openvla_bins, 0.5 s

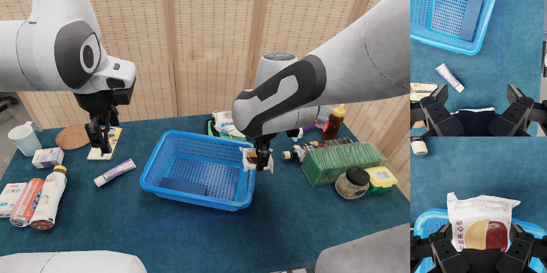R 163 65 767, 0 73 68, -5 68 -73, 74. L -226 0 602, -1 70 72, 5 72 -69, 85. Camera 737, 0 -72 -69

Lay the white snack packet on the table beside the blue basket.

178 145 119 128 117 117 222 128 128 128 128 128 128 255
